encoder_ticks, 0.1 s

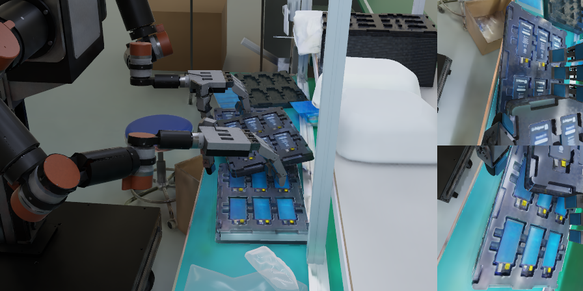R joints 135 -75 9 71 -46 -37 -77, 587 -194 87, -8 2 -100, -97 21 8, 129, tips -102 -36 149, -151 -184 137, -128 -210 131, -100 -228 128. L joints -110 -101 -23 83 71 -85 103, 523 161 82, 4 1 -100, 70 71 4, 91, tips -102 49 144, -126 158 144, -98 175 142, -66 184 139. Torso joints 509. Base. Camera 701 -1507 872, -10 88 -47, 99 11 0
3583,1191,2152,2861,1520,1622,1167,129,-102,-36,149,-151,-184,137,-128,-210,131,-100,-228,128,793,897,1789,2989,2854,1079,3220,91,-102,49,144,-126,158,144,-98,175,142,-66,184,139,509,0,0,2048

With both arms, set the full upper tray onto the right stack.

3583,1191,2152,2860,1521,1622,1167,132,-102,-35,149,-151,-184,137,-128,-210,131,-99,-228,128,793,897,1789,2989,2854,1079,3220,91,-101,50,143,-127,158,144,-98,175,142,-66,183,139,509,0,-10,2035
